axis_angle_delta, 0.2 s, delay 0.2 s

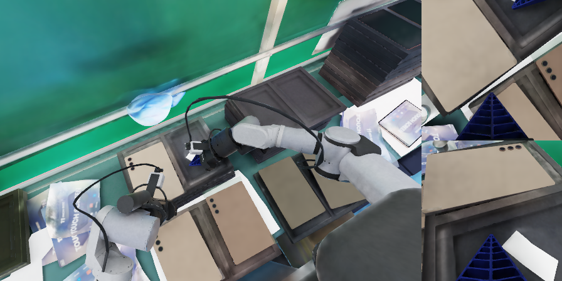R 483 51 99, 18 74 -65, 96 -27 -5, 0. L 375 195 151, 29 -25 -93, -57 -82 4, 0. Camera 195 115 868, 40 -21 -89, -47 -88 0

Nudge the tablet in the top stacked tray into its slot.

right position: -0.8 -0.7 -1.5; rotation: -0.85 0.46 0.25 2.1
left position: 0.1 -0.1 -1.5; rotation: -0.01 -0.83 0.56 0.2
